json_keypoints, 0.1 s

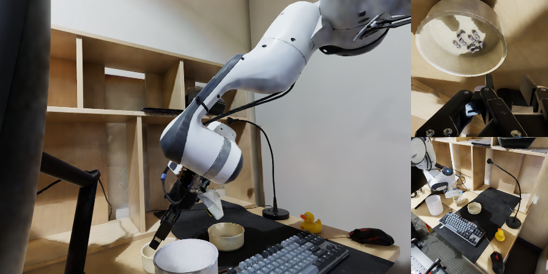R 638 277 96, 35 43 -83, -83 56 -5, 40. Camera 111 450 331, 84 -54 5, -54 -84 -5
{"arm": {"points": [596.3, 224.7, 195.7, 662.5, 260.1, 97.4, 613.1, 293.3, 94.2]}}

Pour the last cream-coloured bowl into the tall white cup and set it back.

{"arm": {"points": [598.9, 226.0, 193.8, 664.9, 260.9, 95.1, 615.0, 294.6, 92.1]}}
